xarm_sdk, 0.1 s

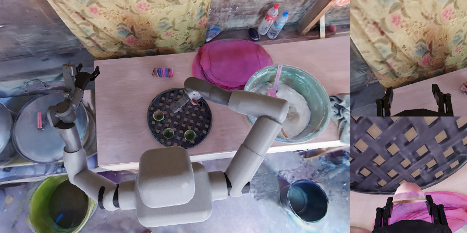R 442 -168 84, 19 -14 -97, 87 48 10, 59. L 570 332 300, 94 -24 -25, -25 -97 -3, 72. Camera 33 -23 1135, 29 -2 -96, -10 -99 -1
right.set_servo_cartesian([442.2, -167.8, 84.4, 174.2, 12.2, 117.7])
right.set_gripper_position(696)
left.set_servo_cartesian([570.1, 331.7, 300.3, -174.3, -75.3, -20.3])
left.set_gripper_position(850)

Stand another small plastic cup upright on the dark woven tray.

right.set_servo_cartesian([406.5, -176.2, 81.1, 176.9, 21.5, 119.5])
right.set_gripper_position(636)
